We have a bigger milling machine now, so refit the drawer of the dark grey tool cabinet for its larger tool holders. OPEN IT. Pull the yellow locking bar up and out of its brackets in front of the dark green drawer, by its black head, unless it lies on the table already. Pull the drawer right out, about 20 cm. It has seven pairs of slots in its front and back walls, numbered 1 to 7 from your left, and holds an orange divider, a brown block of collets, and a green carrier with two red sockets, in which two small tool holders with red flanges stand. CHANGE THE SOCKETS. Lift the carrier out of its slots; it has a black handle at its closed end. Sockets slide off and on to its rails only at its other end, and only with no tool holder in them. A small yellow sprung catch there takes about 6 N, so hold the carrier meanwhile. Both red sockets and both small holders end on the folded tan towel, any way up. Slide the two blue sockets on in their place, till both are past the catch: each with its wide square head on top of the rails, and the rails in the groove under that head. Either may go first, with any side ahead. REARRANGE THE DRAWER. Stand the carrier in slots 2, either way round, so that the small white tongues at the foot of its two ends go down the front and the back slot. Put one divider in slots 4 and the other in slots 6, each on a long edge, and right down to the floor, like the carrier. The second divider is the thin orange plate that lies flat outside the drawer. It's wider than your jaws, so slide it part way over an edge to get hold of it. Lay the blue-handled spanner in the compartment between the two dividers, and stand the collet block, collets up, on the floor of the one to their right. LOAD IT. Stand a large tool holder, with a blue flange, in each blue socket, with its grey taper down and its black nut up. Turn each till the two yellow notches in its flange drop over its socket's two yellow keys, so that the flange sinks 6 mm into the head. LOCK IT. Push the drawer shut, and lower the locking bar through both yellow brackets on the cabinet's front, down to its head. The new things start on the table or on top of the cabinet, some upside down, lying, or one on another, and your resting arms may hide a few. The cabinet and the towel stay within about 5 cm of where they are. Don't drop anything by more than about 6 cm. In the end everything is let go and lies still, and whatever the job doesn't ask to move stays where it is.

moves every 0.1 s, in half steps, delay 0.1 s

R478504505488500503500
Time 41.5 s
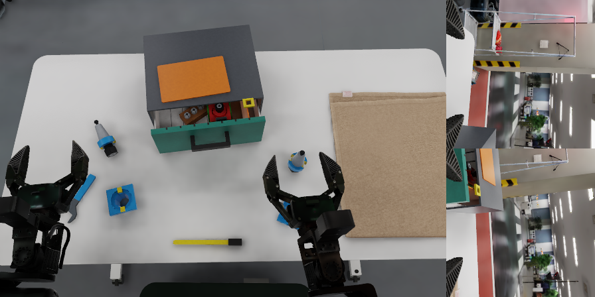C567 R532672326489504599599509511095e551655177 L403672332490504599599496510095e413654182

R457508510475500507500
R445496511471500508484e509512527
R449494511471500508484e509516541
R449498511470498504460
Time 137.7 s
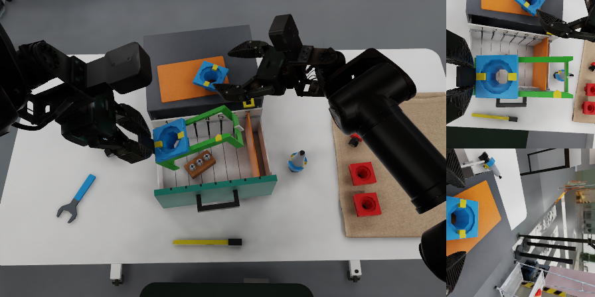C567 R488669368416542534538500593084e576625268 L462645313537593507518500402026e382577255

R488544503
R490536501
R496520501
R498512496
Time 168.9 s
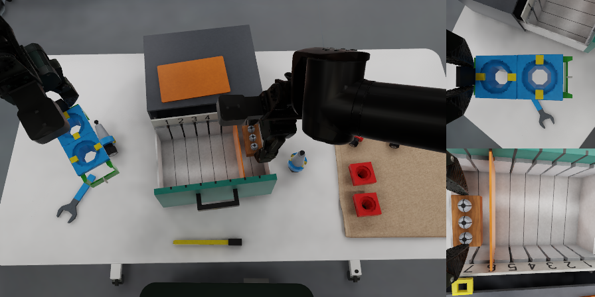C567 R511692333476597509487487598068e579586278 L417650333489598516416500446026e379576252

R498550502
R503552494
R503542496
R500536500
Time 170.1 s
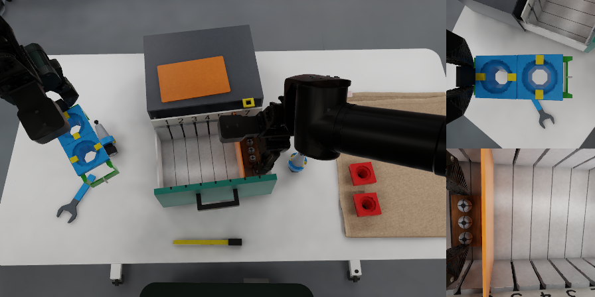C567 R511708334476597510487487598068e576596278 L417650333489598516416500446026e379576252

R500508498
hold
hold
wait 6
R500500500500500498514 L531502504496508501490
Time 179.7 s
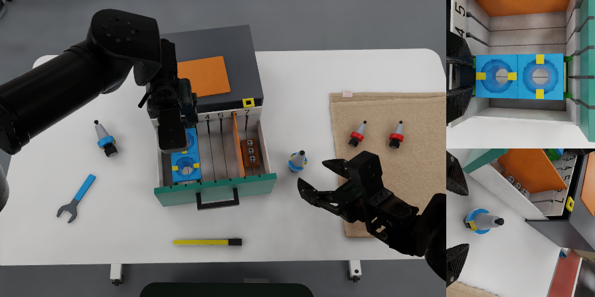C567 R544698320458564564583500555067e622603231 L469690344500600509401501487026e423595280

L500514500e500516498
L500508500e498512498
L502504498
hold
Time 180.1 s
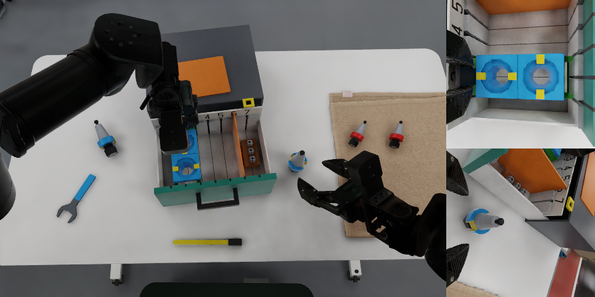C567 R544698320458564564583500555067e622603231 L469692345500600509401501487026e424597280

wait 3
L500502498500500500515
L500502498500500498515
L500500498500500500513
L494500503500500500506
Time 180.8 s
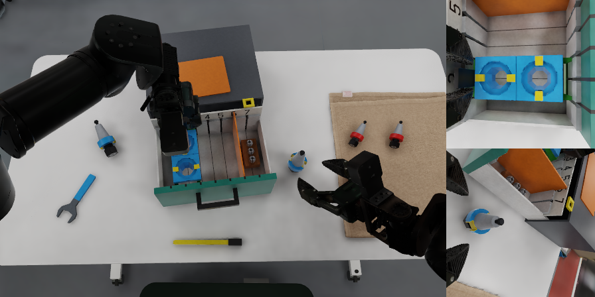C567 R544698320458564564583500555067e622603231 L469692344500600509401501487038e423597280

L498500502
hold
hold
hold
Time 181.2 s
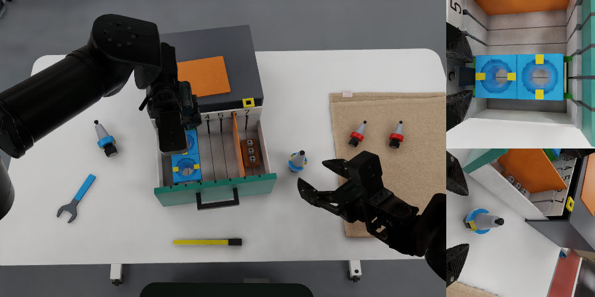C567 R544698320458564564583500555067e622603231 L469692344501600509401502487039e423597280

L500474498
L499450496
L498434500
L498434498
L474450485496510499500
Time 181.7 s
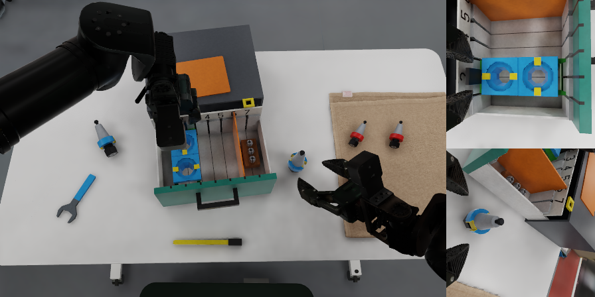C567 R544698320458564564583500555067e622603231 L469682343500600508401501487039e419592279

L450466472490522497500
L453482482492516499500
L451492482494510499500
L442500471494514499500
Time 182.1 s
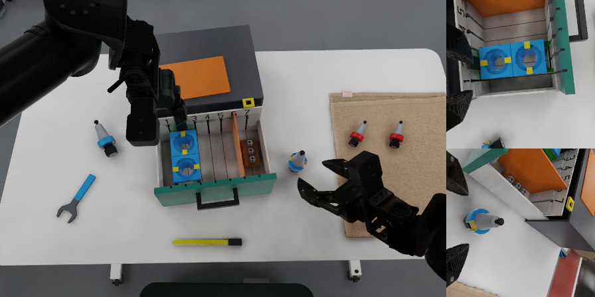C567 R544698320458564564583500555067e622603231 L462677338502600503400502499039e415589278

L426502469494514499500
L451500478496510499500
L453506480496508501500
L444514473494512501500
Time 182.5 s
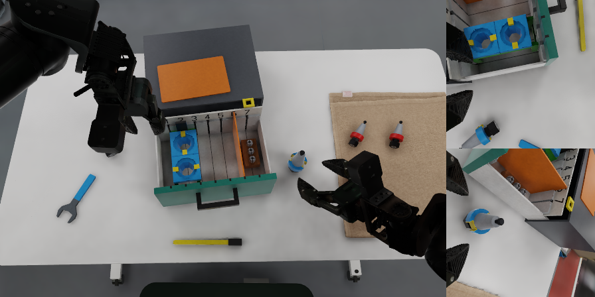C567 R544698320458564564583500555067e622603231 L451678333503600499400503508039e409589276

L431518468494512501500e468516484
L453512478496508499500e476514487
L459516479496508499500
L449522476496510501500
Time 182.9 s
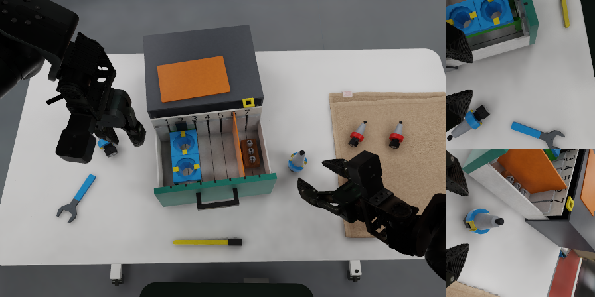C567 R544698320458564564583500555067e622603231 L440681328502600496401502516039e404591273

L436530470496510501500
L457520477498508498500
L461522477498508498500
L454530472496512501500
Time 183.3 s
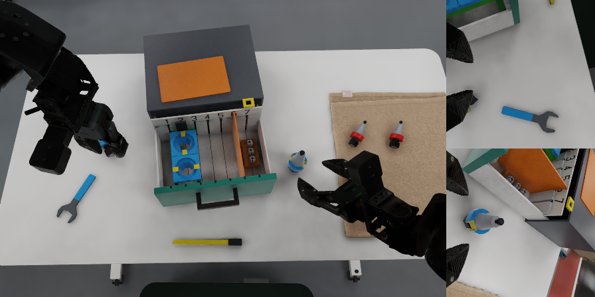C567 R544698320458564564583500555067e622603231 L429686323501600494403502524039e399593270

L443538465496512502500e473504481
L465524476498508500500e480492486
L459524475498510502500
L452532472498512502500
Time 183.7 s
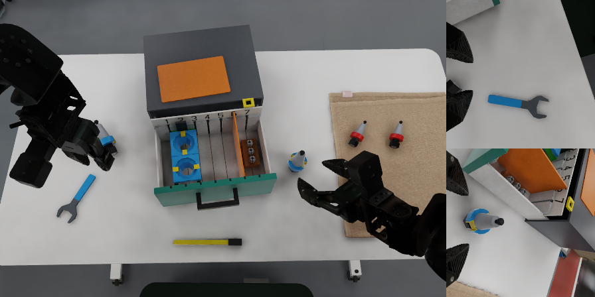C567 R544698320458564564583500555067e622603231 L420692319499600493405501532039e395594267

L449538462498512502500
L464528472498508500500
L471522477498506500500e480490484
L473520479500506500500e482484486
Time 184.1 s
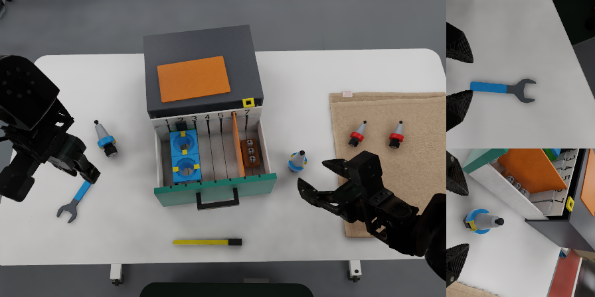C567 R544698320458564564583500555067e622603231 L413698313498600492407501538039e390595264

L467518478500508502500
L473514481
L484512484500504500500
L484510486
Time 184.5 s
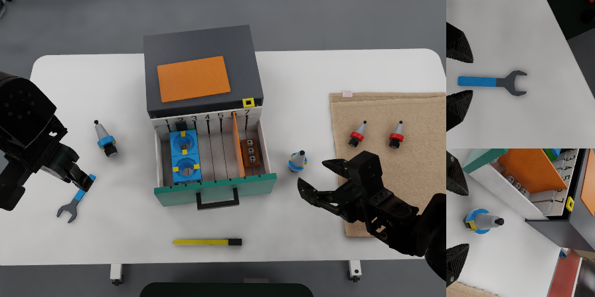C567 R544698320458564564583500555067e622603231 L408701310497600493409500542039e387594261

L486510486498502500500
L487510490e498488498
L489510489498502500500e498486498
L485506490500504502500
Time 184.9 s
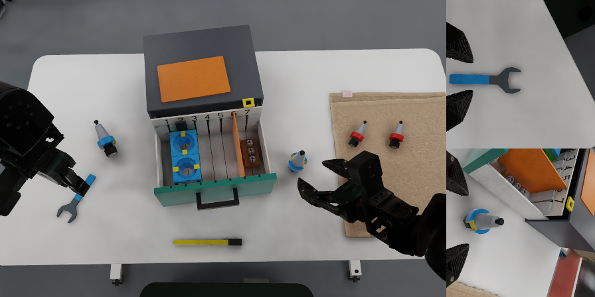C567 R544698320458564564583500555067e622603231 L406703308497600492410501543039e386593260

L493504495
L495502495
hold
hold
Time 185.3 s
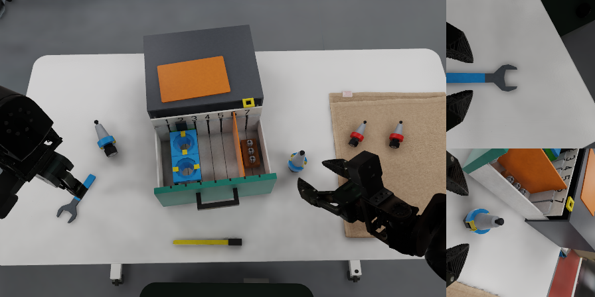C567 R544698320458564564583500555067e622603231 L405704307496600493411500545039e386593260

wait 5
L498528500
L496554502498502500500
L499560492
L501548492
L501526494
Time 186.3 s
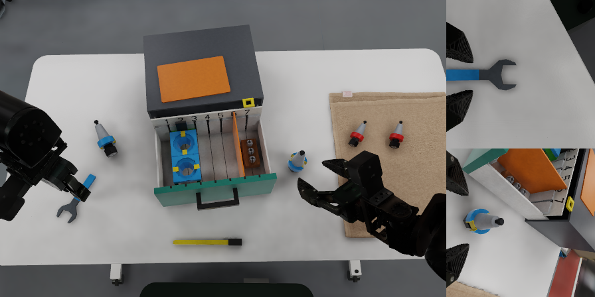C567 R544698320458564564583500555067e622603231 L404712308496600492411500545039e387596261

L501510496
L504502499500500500461
L504500501500500500461
L504500499500500500470
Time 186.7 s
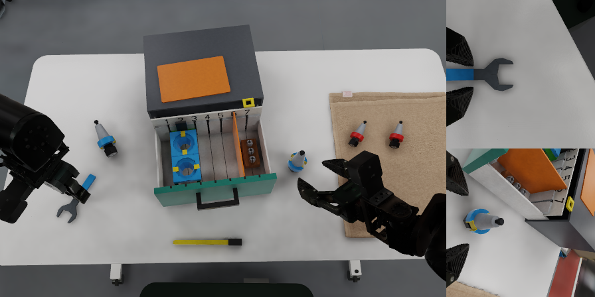C567 R544698320458564564583500555067e622603231 L404714307496600492411500545016e388597261

L502502498500500500484
L502502498498500500484
L502502500498500500484
L502494498
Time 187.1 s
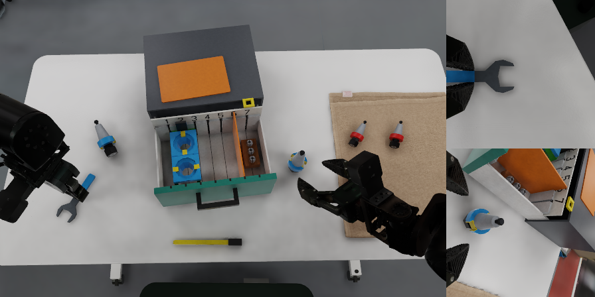C567 R544698320458564564583500555067e622603231 L404714307496600492411500545016e388597261

L502484498
L500464498
L499450504
L525438521514498496490
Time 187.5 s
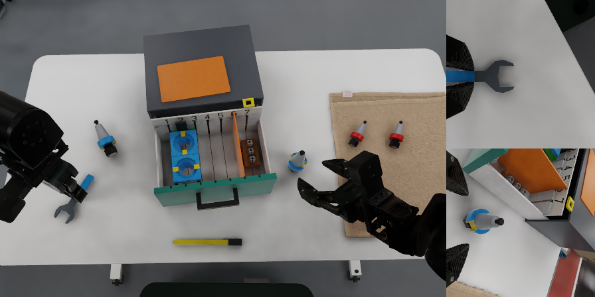C567 R544698320458564564583500555067e622603231 L404709306495599491411500545016e386595260

L549432536524496495490
L573426547525494493490
L583424552525492491490
L591426553521490491490
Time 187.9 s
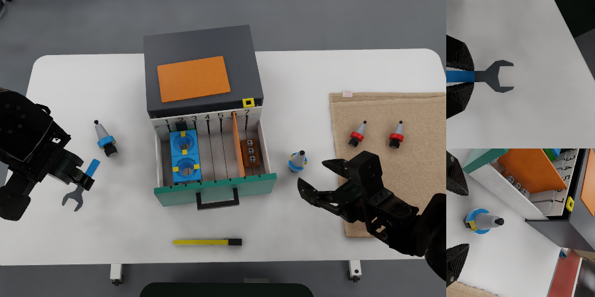C567 R544698320458564564583500555067e622603231 L417696314499600507409496541016e383591258

L591428549517488490490
L584440544513492490490
L569452536509492493490
L564460530507492493490
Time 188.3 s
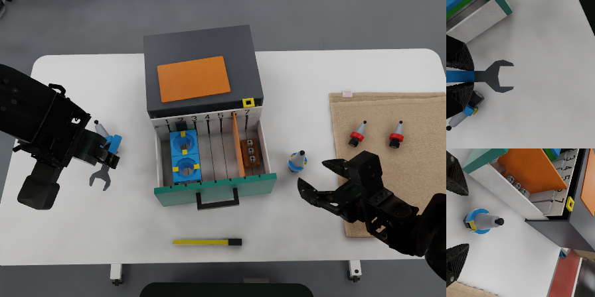C567 R544698320458564564583500555067e622603231 L432685321503599516406498533016e385588259

L547470522505494495490
L549472520503494496490
L559470523503490492490
L570466527505488491490e521506520
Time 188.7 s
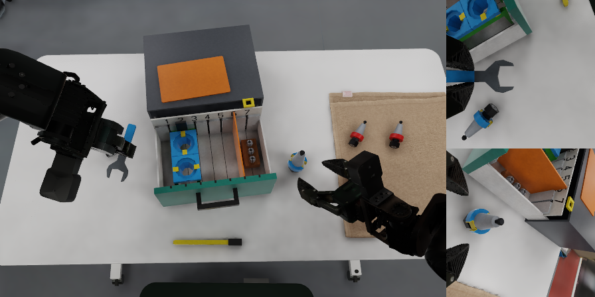C567 R544698320458564564583500555067e622603231 L441681325506598518404500528017e387588262

L547476520503492494490e516508512
L556484513499492492490
L565482516497488490490
L579480516497486490490
